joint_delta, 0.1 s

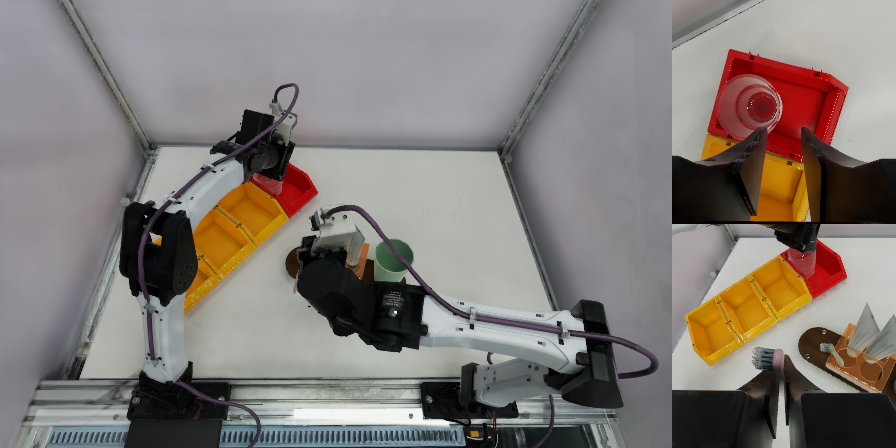R joints 76 80 68 -14 49 34, 208 45 282, 88 39 -27, 33 -91 -24, 5. L joints -19 120 103 -26 0 7, 533 131 149, 70 -23 -67, -40 -91 -11, 32. Camera -115 3 862, 55 -3 -83, -1 -100 3

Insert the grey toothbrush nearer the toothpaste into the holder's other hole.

R511459470443627480495 L507543555460494497499
